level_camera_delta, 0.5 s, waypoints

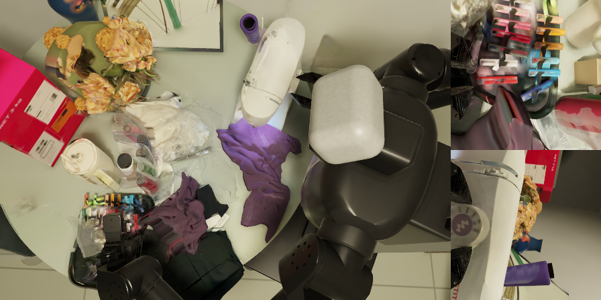R 219 1013 507, -95 0 33, 32 -20 93, 50. L -301 1182 65, -4 92 40, 100 2 5, 19. Camera 1258, 0 96 28, 100 0 0

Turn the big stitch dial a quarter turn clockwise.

R498500499482500507489 L504503505502498498501
